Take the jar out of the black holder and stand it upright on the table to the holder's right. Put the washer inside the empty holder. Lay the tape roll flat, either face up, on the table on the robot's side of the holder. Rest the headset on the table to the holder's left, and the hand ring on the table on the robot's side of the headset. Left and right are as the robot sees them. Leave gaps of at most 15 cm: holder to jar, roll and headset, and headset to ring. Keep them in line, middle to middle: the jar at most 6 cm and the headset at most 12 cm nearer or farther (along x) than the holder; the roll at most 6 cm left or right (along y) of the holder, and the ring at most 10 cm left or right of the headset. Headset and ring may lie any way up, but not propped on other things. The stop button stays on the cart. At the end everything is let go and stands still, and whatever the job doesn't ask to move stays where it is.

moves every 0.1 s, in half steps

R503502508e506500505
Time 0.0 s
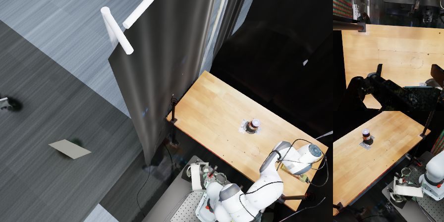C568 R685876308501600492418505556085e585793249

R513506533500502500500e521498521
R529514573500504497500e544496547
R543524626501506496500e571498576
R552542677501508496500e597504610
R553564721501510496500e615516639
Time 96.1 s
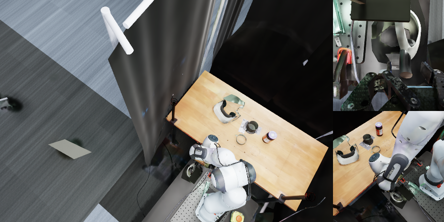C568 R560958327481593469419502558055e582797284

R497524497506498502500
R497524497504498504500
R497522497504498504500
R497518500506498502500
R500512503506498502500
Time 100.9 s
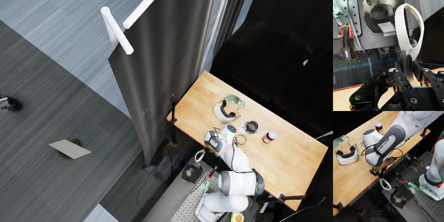C568 R577940349467592481436493577025e590795276

R547522576492558512490
R546522578492558512490
R547524579494558510490
R547524579494560510490
R549524581495560512490
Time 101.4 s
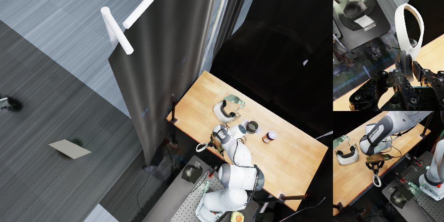C568 R584940360454589493467490594025e592797283

R552526580495560512490
R555528580496560510490
R556530582495560509490
R557530580495560509490
R557530580494560510490
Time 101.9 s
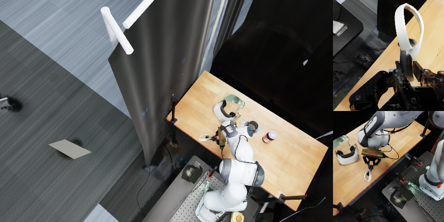C568 R592941372448585511502489599025e594799289

R557530580494560510490
R559532579494560510490
R559532579494560510490
R560548580494560510490
R559560576495558509490
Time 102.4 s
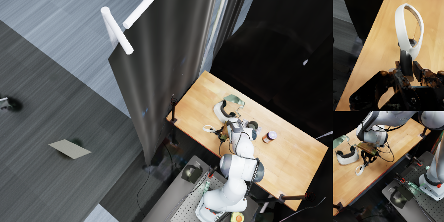C568 R600943384448580529537491592025e596803295

R546560559495544506490
R535570542495528503490
R525572530495516503490
R519572524496512502490
R518568522497508500490
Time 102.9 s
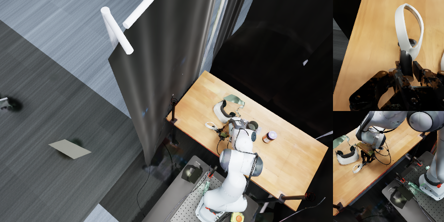C568 R603951389450579535551494586025e597807303

R518564519
R518556516
R518546516
R516542515
R515542513
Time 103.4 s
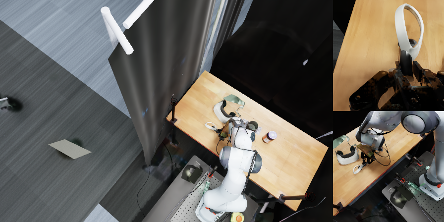C568 R604955390450579535551494586025e598810307

R515544510
R513548509
R513542509
R513538509
R515532510
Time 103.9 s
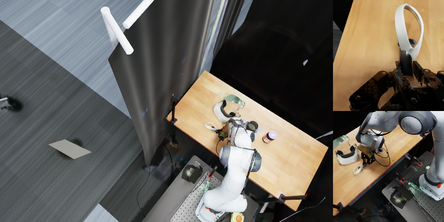C568 R604958390450579535551494586025e598812309

R515528510
R513528509
R515528508
R512526505
R507520504
